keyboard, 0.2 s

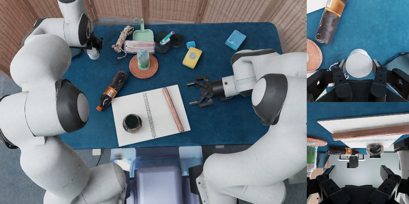R 169 1004 377, -93 36 -8, 9 0 -100, 85. L -289 935 575, -1 100 -1, -100 -1 9, 50. Camera 1126, 0 95 32, 100 0 0

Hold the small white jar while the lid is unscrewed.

R> d3 f2 s2 x1 L> d18 r2 s9 e2 x40
